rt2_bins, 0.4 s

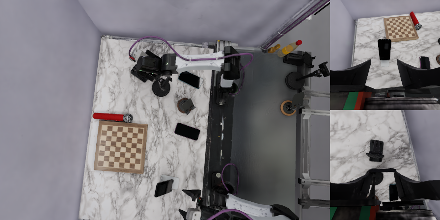R 436 -348 152, 51 -34 -79, -39 -91 14, 71. L 226 288 240, 92 -10 -38, -11 -99 -1, 87. Camera 333 -54 1054, 1 -8 -100, -100 -8 0

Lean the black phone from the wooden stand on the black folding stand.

0 141 140 124 121 100 122 167 128 128 128 128 128 128 1
